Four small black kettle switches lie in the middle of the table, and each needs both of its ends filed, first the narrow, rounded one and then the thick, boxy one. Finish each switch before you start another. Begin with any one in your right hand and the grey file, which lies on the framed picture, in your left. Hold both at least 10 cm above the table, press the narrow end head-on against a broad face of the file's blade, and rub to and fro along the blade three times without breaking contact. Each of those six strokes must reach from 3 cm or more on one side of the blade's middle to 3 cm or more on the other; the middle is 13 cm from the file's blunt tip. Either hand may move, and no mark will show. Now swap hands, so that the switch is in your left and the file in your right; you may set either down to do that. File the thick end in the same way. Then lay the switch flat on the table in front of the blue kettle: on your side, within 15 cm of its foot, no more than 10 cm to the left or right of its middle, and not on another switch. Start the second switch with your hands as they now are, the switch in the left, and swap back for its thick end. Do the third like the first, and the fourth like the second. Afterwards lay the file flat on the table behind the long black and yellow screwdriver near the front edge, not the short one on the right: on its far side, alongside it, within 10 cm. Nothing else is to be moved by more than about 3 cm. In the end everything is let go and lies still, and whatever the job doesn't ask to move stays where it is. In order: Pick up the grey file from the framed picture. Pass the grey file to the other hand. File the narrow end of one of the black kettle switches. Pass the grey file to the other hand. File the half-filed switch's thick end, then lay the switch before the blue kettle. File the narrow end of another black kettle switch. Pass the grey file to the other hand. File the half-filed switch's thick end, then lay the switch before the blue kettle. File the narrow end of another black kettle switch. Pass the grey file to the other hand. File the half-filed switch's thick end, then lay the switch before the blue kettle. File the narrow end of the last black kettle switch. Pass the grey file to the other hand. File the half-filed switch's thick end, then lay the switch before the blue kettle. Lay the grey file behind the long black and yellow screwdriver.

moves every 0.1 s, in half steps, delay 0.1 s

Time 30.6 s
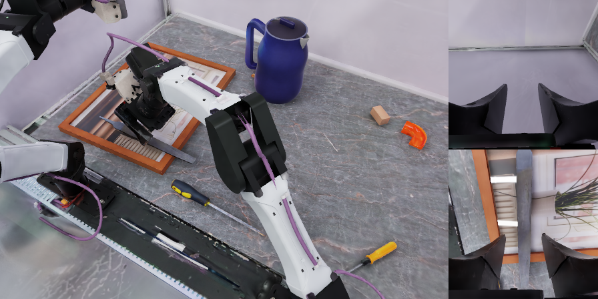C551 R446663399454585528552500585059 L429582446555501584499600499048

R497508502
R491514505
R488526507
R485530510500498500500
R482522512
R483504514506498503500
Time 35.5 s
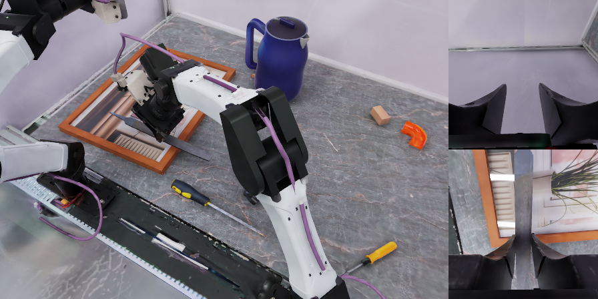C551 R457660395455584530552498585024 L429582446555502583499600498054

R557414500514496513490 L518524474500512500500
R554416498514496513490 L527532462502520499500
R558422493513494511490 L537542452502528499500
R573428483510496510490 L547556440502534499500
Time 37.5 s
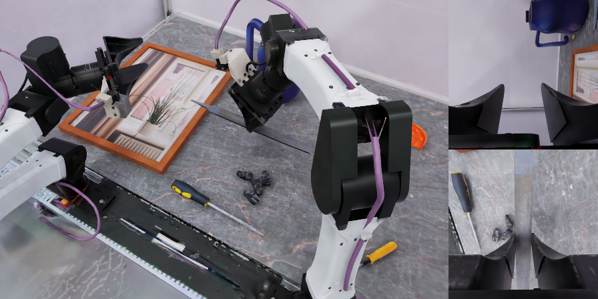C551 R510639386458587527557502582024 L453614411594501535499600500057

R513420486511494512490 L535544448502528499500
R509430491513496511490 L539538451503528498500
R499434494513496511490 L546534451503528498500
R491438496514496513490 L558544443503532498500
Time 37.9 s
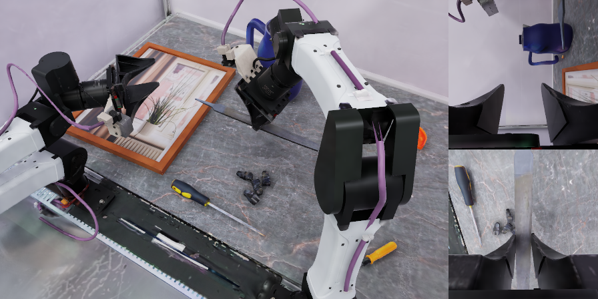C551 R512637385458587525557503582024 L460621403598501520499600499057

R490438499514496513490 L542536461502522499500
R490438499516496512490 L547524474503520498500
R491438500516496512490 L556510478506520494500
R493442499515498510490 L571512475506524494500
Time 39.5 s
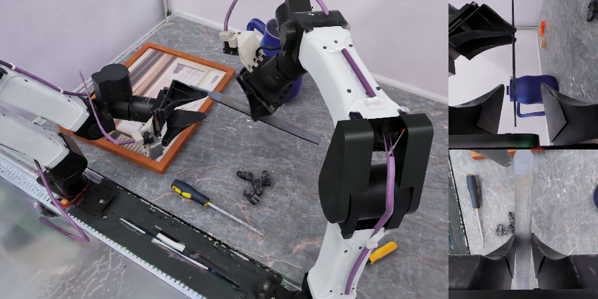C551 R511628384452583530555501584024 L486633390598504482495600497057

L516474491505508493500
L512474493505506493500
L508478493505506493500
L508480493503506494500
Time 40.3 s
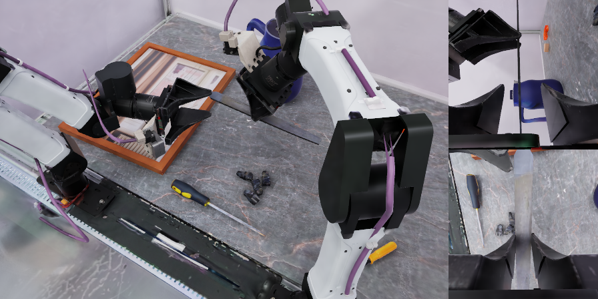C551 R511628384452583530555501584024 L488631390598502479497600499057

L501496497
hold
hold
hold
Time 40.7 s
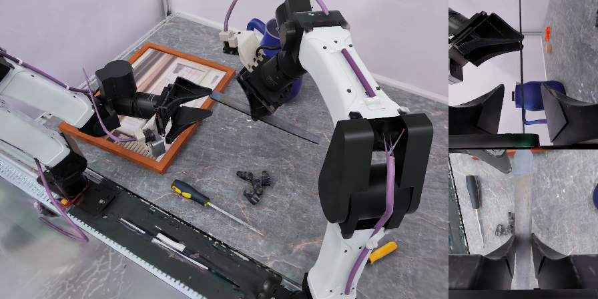C551 R511629384452583530555501584024 L488630389598502478498600499057

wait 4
L507500508
L515500515499498498500
L522500522
L525504525
L523502524496498497500
L517502523
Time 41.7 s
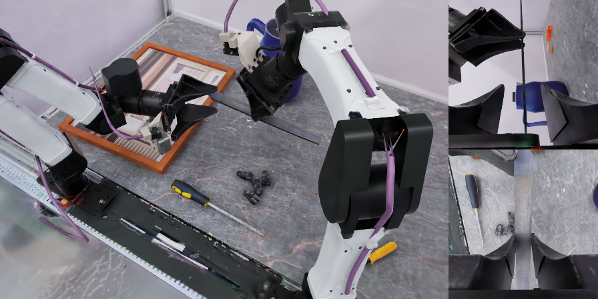C551 R511629384453583530555501584024 L492630392598501478499600500057

L513504520
L509502516
L510500513
L510504515493500499500
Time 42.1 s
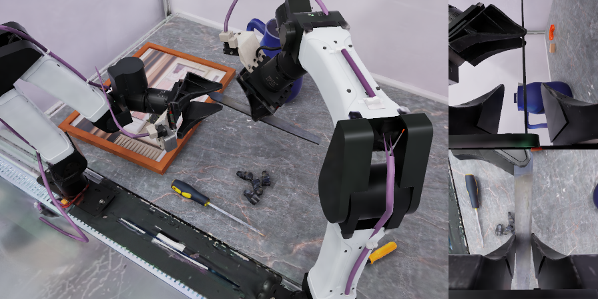C551 R511629384453583530555501584024 L494629393597499478501600501057

L511510517492500502500
L508512514492500502500
L502508512492498502500
L499506510492498502500
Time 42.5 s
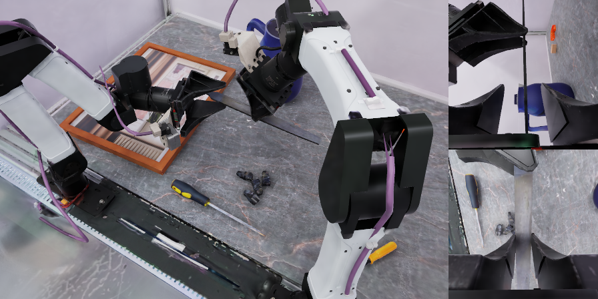C551 R511629384453583530555501584024 L496629394597498477502600501057

L499508510493498504500
L499510510493498504500
L499510510493498504500
L499512510493498504500
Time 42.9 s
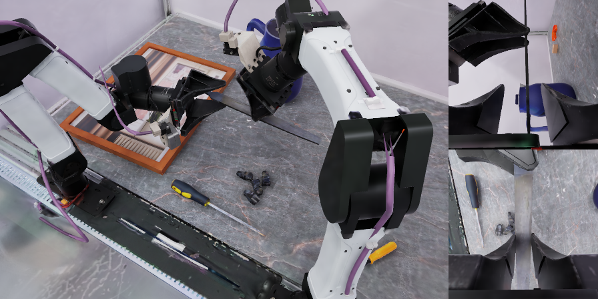C551 R511629384453583530555501584024 L496629394597498477503600501057

L500510504493498504500
L501508502
hold
hold
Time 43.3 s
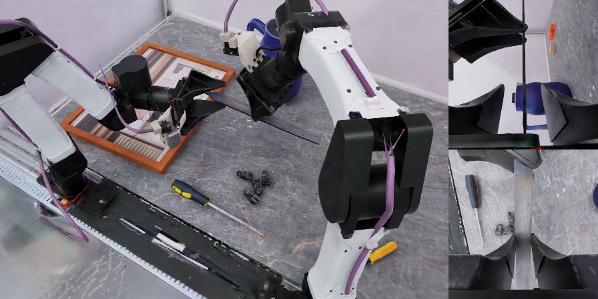C551 R511629384453583530555501584024 L496630395597499477501600498057

L500502500500500500460
L500502500500500500460
L500502500500500500460
L500500500500500500480
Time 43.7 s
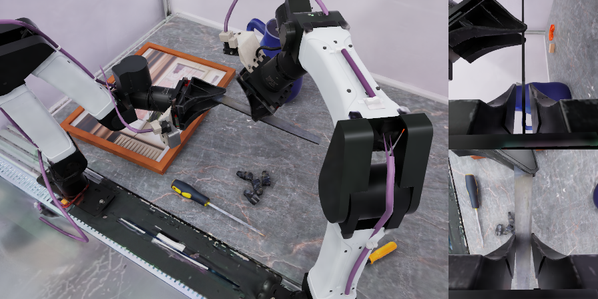C551 R511629384453583530555501584024 L496630395597499477501600498016

L499498498502500499486
L499496498502500499495
L499498498502500499495
L499498498502500499495
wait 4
R500500500500500500524
R500500500500500500524
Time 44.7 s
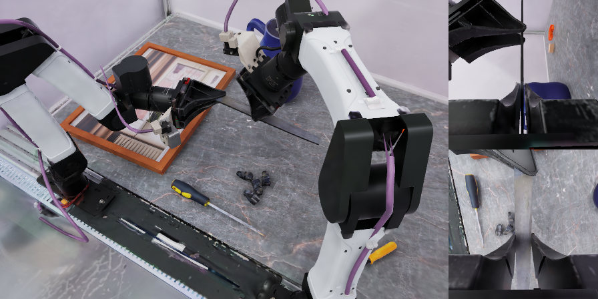C551 R511629384453583530555501584024 L496630395597499477501600498005

R500500500500500500523
L498494501
R500502496 L498492501
R500502496 L498492501
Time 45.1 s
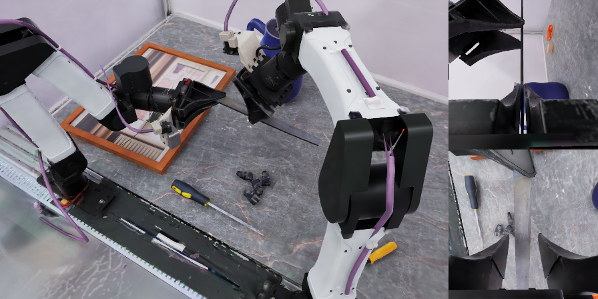C551 R511629385453583531555500584047 L496631395597500477500600497005

R500502496 L499492498
R504496495 L497496499
R505492493 L496502500
R514470488 L476512515503490496495
R522448481 L458522528503482496495
R521446484 L436510542501468497495
R517456489 L428490551503456496495
R507478487 L445472542504462495495
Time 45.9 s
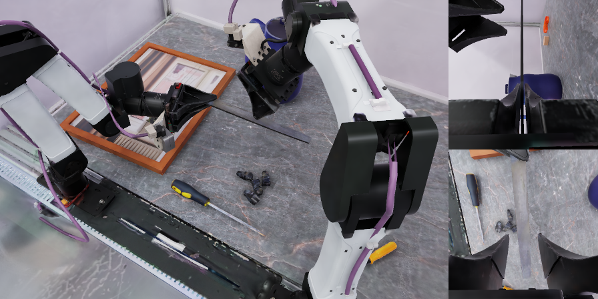C551 R514624384453583531556500583047 L489635398599501486498600496005

R500500484496496500491 L449446533506460494495
R497510486496496497491 L455446530500456500495
R496512489497496499493 L462472526494462506495
R491542475492494493500 L465462528496456505495
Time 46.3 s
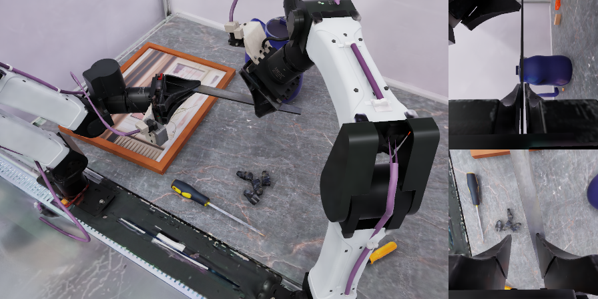C551 R514623384453582532555500584039 L481627401600498503502600499005

R493572463485492485500 L471450530498454501495
R490592457482490480500 L471428530502450499495
R485596456484488479500 L468396536509446491495
R482598455484488479500 L466360546514442483495
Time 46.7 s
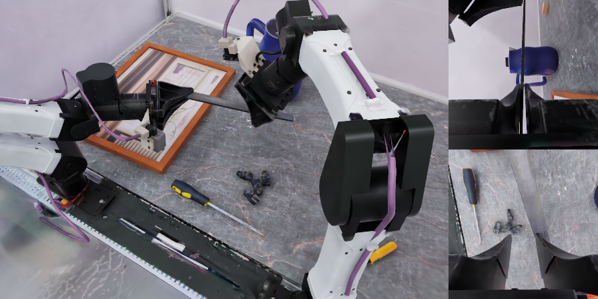C551 R512632383455584529552499586039 L478631398599510514491599492005

R487572459485492485500 L474350551520450475495
R491546459485494490500 L475342555522456465495
R495540478491496489500 L476366539517460472495
R499532487496496489500 L482422521508474486495
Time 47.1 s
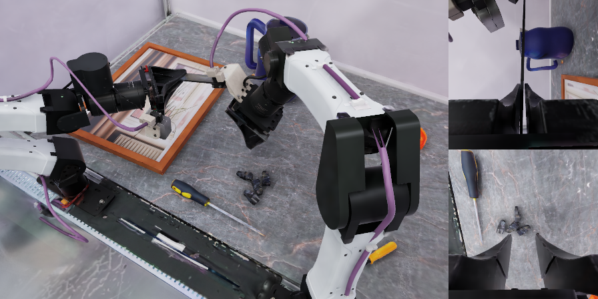C551 R509643378458589521547502588039 L475618402594506533495600497005

R495556482494494485500 L483422511507472492495
R492564486494492485500 L478412510506470490495
R492572490496490484500 L475404509508466489495
R494568494497490486500 L475406509508470489495
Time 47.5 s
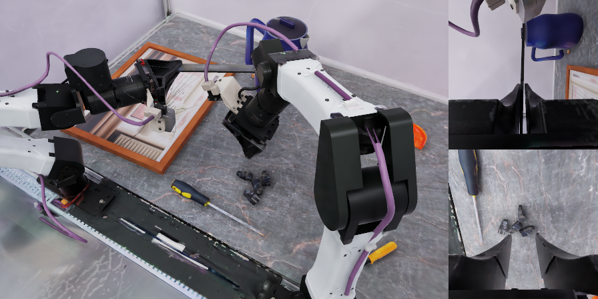C551 R508649375462591517545502589039 L474613403590506543495600497005

R497556499498492488500 L475422516506470490495
R499544503499494489500 L476434518505472493495
R500536504499494489500 L480442513505478493495
R500536500499494489500 L485444510505482493495
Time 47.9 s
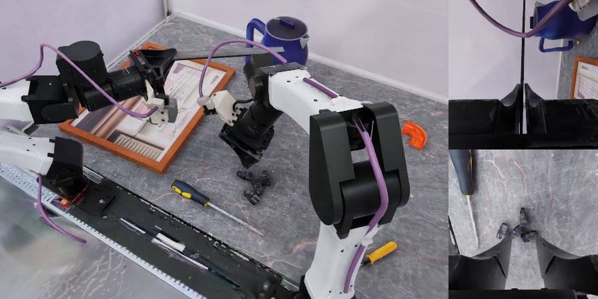C551 R508656374465593514543502590039 L471606403585504552496600499005

R501536497497494490500 L489446509504484491495
R502534495497494490500 L490446506504486491495
R503532496497494490500 L491446505504488491495
R503532496497494490500 L491444505504488491495
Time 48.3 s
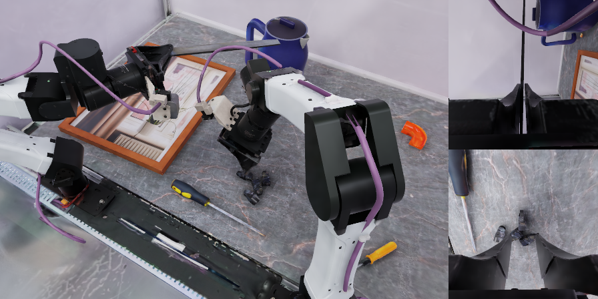C551 R507660375467593514542502591039 L470604404582504557496600499005

R502528495498494492500 L493448504502490492495
R502522495498494492500 L495452503502492492495
R502516495499496494500 L497458504502496492495
R502512495499496494500 L497462504502496492495
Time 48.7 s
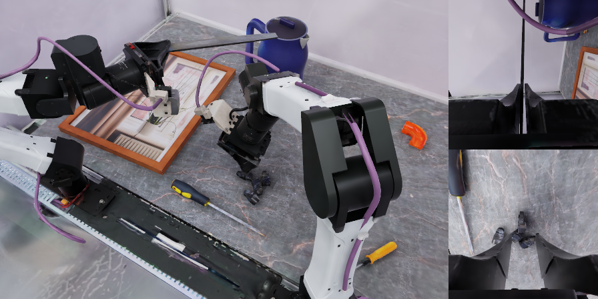C551 R508662375468594513540501591039 L469602404580504560496600499005

R502512495497496495500 L499464503502498492495
R502512495497496495500 L499462503502498492495
R502512495497496495500 L499464503502498492495
R502508495 L498474501503498494495
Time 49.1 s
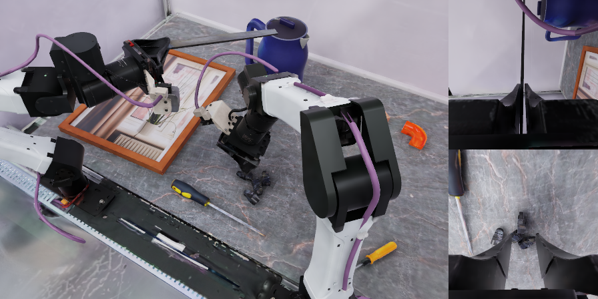C551 R507663375469594513539500592039 L469599404579503561497600500005

R502504495 L500488500
R503502496
R503500496
R503500496 L503498498
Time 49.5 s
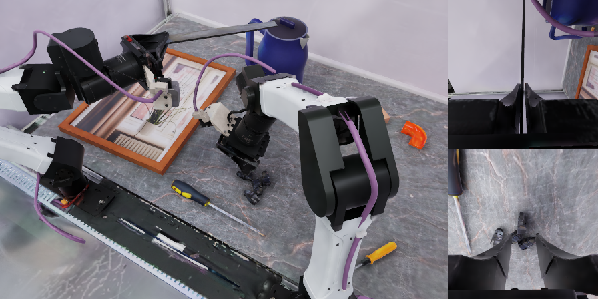C551 R507664374470595512538500592039 L469597404578501562498600501005

R501500497
R501500497
R501500497 L502504499
L502506499
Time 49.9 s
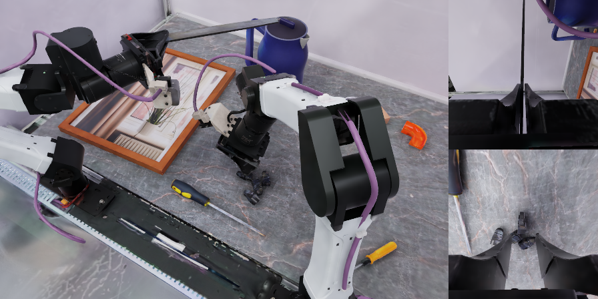C551 R508664374470595512538500592039 L469596404579499562500600501005

L502508499
L502508499
L502508499
L502508499
L502508499
L502508499
L502508499
L500508500
L500508500
L500506500
L500504500
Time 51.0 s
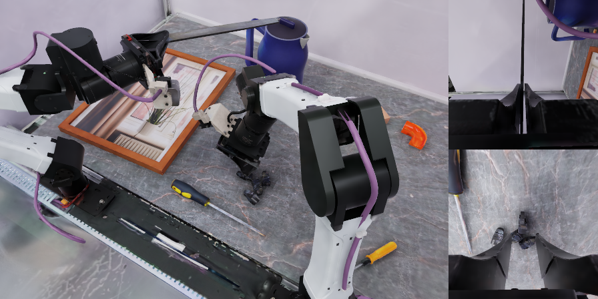C551 R508664374470595512538501592039 L469597404579499562500600501005

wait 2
R497508499
R496514500500502500500
R495526498
R494532501501504502500
R493532504
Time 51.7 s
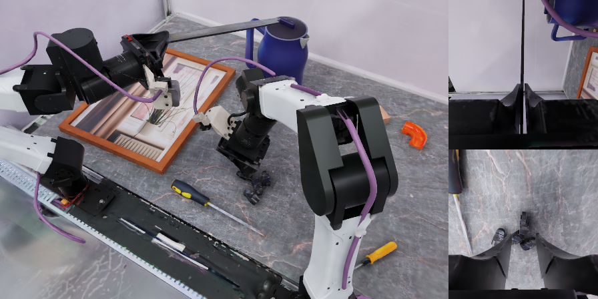C551 R508666373471595510539502592039 L469597404579500562500600501005

R491524509504504503500
R491518512505504502500
R491518512505504502500
R491518509505504502500
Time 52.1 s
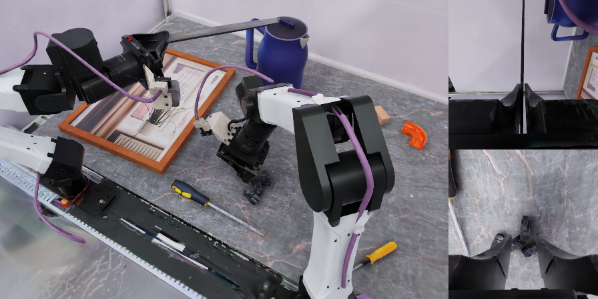C551 R508670373471595510540503592039 L469597404579500562500600501005

R492520507
R493514508
R493508508
R493504508
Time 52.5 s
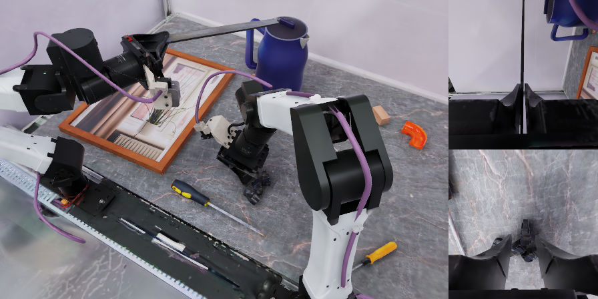C551 R508673373471595510541503591039 L469597404579500562499600501005

R493502508
R494502506
R494502506
R496502505
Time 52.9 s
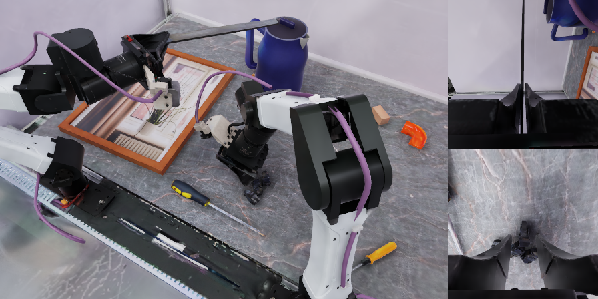C551 R507673373470595511541502591039 L469597404579500562499600501005

R497502504
hold
hold
hold
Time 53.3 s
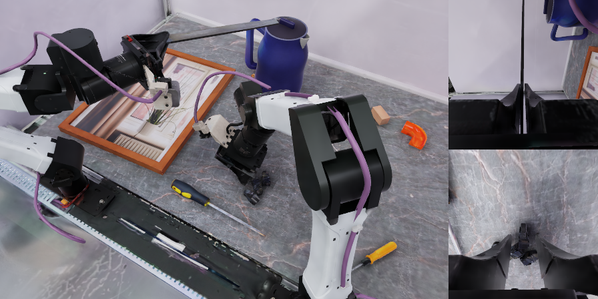C551 R507673374470595513541501591039 L469597404579500562499600501005

hold
hold
R501500497500500500461
R499500498500500500461
R500500500500500500475
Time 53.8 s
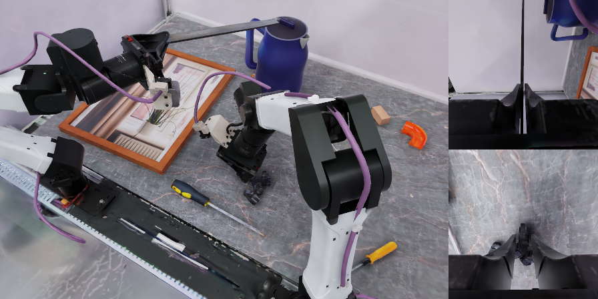C551 R507673374470595513541501591021 L469597404579500562499600501005

R502500499500500500485
R500500500500500500485
R500498500500500500485
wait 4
R498480505505500502490
R498460508511500503490
R497432515522502506490
R498402522533504509490
R499400523535506510490
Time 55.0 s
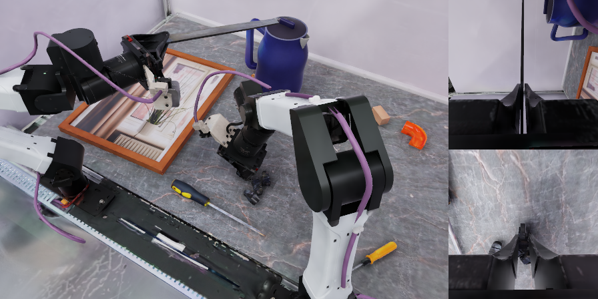C551 R507671374470594515541499591016 L469597404579500562499600501005

R504404528539514513490
R510422531543522515490
R517430531544530517490
R519424538548534521490
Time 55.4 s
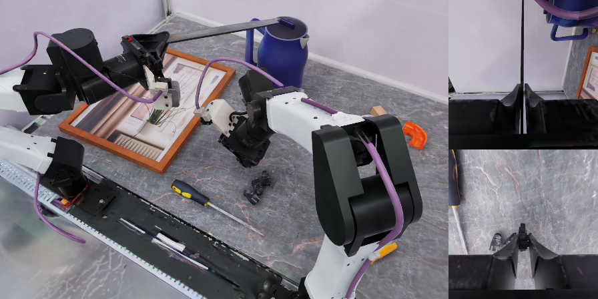C551 R507660375466589531546487588016 L469597404579500562499600501005

R519412551554536523490
R522410556556538526490
R522410556557538528490 L515498485500502500495
R524408555556538531490 L528496468
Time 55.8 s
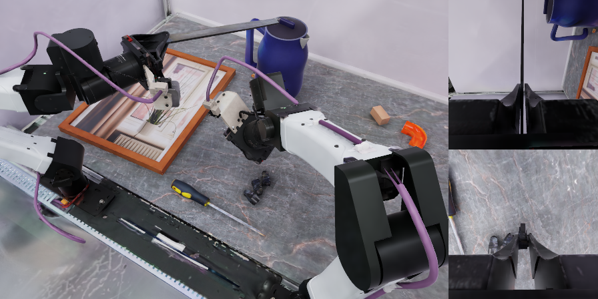C551 R509653377465578552560476576016 L469597404579500562499600501005

R521410555552534528490 L547494449499506498495
R520410553550530527490 L553484443
R518414549549526526490 L550468445500498491495
R516430541538520520490 L526454469498494485495
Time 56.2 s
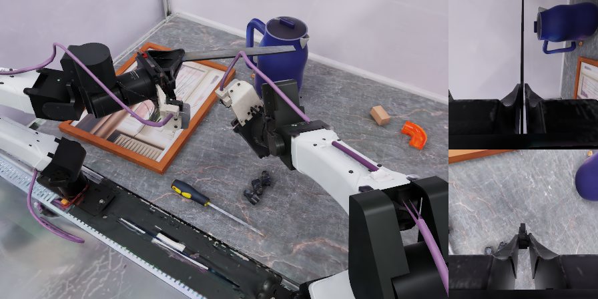C551 R511646381466564569573471562016 L478602394583506555492600502005

R520424539542520522490 L524458473498492480495
R521414541547524527490 L524470473497492479495
R522420536542520522490 L521476479498492480495
R521408538547522527490 L515484485498496485495
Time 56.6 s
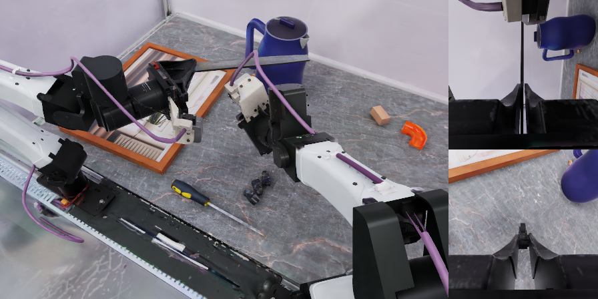C551 R512643383467552578580472553016 L484603387584505554493600502005

R523398542553522530490 L499482503497494486495
R527396540556526535490 L491482512497492486495
R529390539560526538490 L492488511498492492495
R529378541563524540490 L494494510499494494495
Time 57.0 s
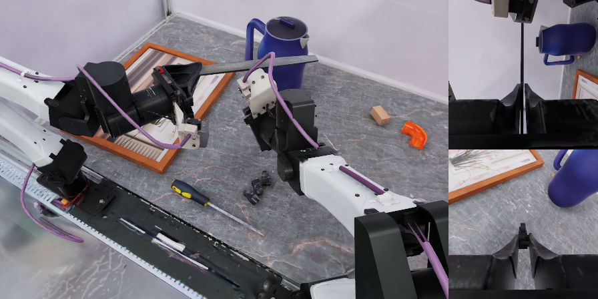C551 R514638386469537588587475541016 L486602385584501554497600502005

R530372538567524543490 L493496508500496496495
R531370535567522543490 L495496507
R526376531564518542490 L495496507
R525394525552514533490 L497494506
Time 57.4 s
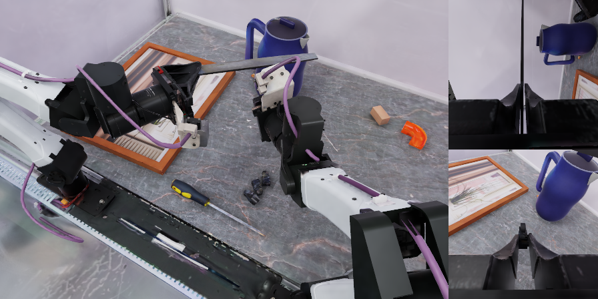C551 R516629390474512596594483528016 L485602385584500554498600502005

R523406517548514528490 L497494504
R522412511543512524490 L497496504
R520420507540510523490 L497498504
R519428505535510522490
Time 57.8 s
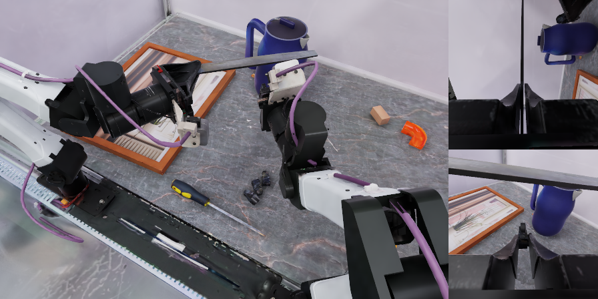C551 R517621393478494597597491522016 L485601386584499555500600502005

R518434504531508519490
R517436502530508518490
R516440500529508516490
R515446498528508514490
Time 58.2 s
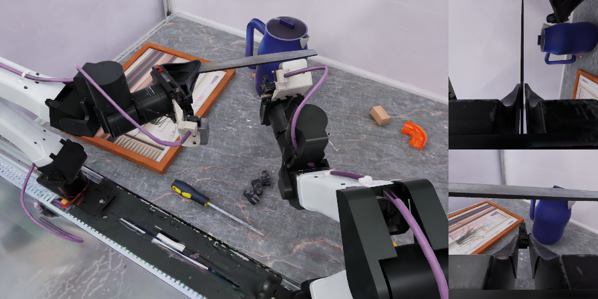C551 R518617394480484597598497519016 L485601386584499555500600502005

R515452498523506512490
R516458496519506510490
R514462497517506506490
R513466495514506504490
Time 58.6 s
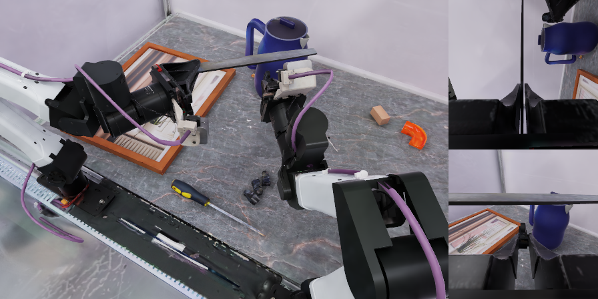C551 R518614395482478596598500518016 L485601386584499555500600502005

R514470497514506504490
R512472498511504503490
R510474497511504503490
R506482499507502501490
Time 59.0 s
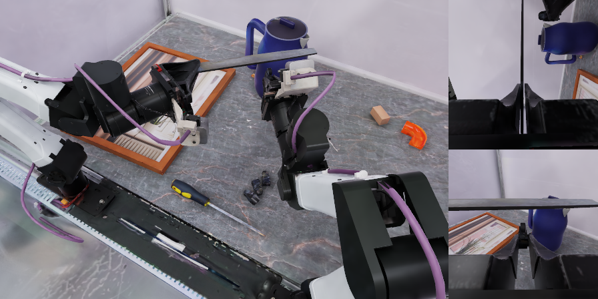C551 R519612394484474595599500517016 L485601386584499555500600502005

R506488499
R504494500
hold
hold
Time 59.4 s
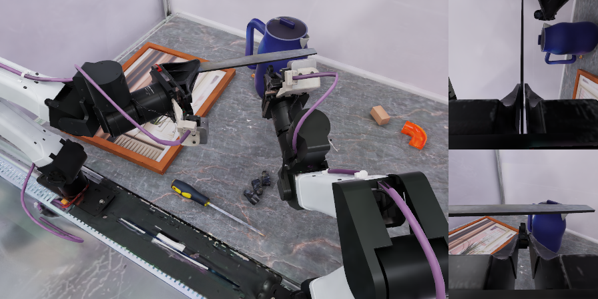C551 R519610394484472595599500516016 L485601386584499555500600502005

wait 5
R499492498
R499486498
R502472495
R502458495
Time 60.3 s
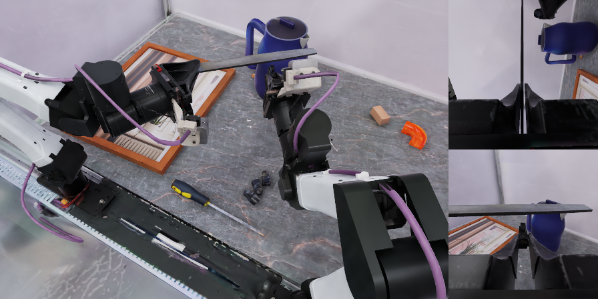C551 R520610394485472595599500516016 L485601386584499555500600502005

R503456496
R501458502
R500472504
R499484507
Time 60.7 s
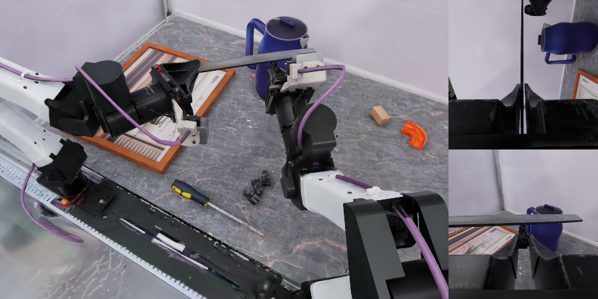C551 R521606392485471595599500515016 L485601386584499555500600502005

R497486506
R498482505
R496478505
R496476505
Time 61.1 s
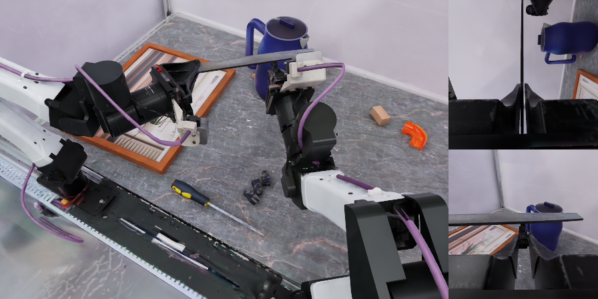C551 R521607393485474595599500515016 L485601386584499555500600502005

R497478504
R498488501
R497488499
R499488498
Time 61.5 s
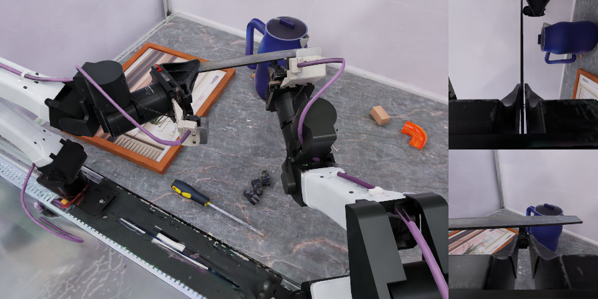C551 R521605394485474595599500515016 L485601386583499555500600502005

R499488498
R499490498
R499490498
R499492498
R499492498
R499492498
R499492498
R499492498
R499492498
R499492498
R499492498
R499494498
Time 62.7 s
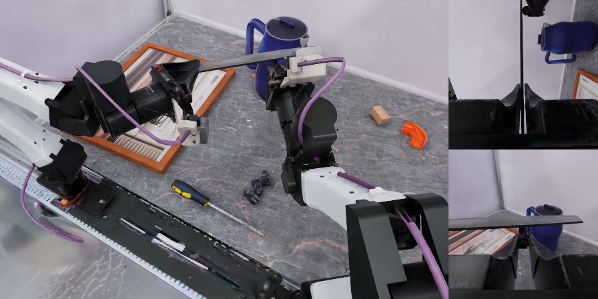C551 R521605394485473595599500515016 L485601386583499555500600502005

R499494498
R499496498
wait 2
R497500499502502495490
R498500501503502489490
R475502496504498486490
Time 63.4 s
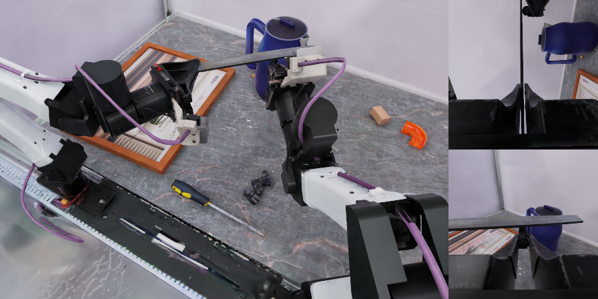C551 R521604393485473595599500515016 L485600386583499555501600501005

R455504493503492485490
R428504485503484489490
R406506479501476493490 L502506499
R417510482500478496490 L502506499
